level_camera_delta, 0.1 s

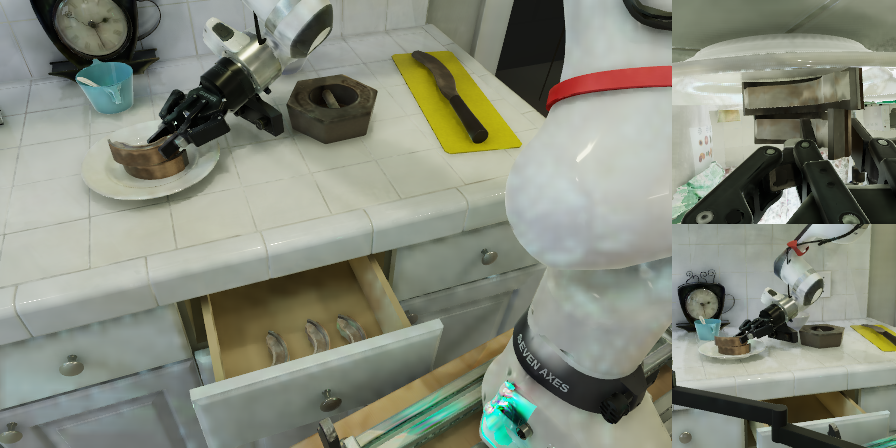R -259 447 646, -66 36 -66, 70 -4 -71, 29. Camera 714, 1 69 73, 100 -1 0

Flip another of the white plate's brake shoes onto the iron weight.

R504470500506501496471
